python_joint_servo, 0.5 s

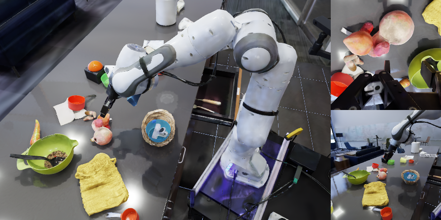R joints 15 0 6 -133 35 156 -31, 562 237 181, 32 36 -88, -42 88 21, 46. Camera -40 652 928, 38 -56 -73, -83 -56 0
arm.servo_j([0.267, 0.002, 0.107, -2.316, 0.615, 2.728, -0.543])
arm.gripper.move(0.046)

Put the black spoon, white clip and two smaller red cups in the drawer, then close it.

arm.servo_j([0.413, 0.296, 0.136, -1.939, 0.241, 2.709, -0.304])
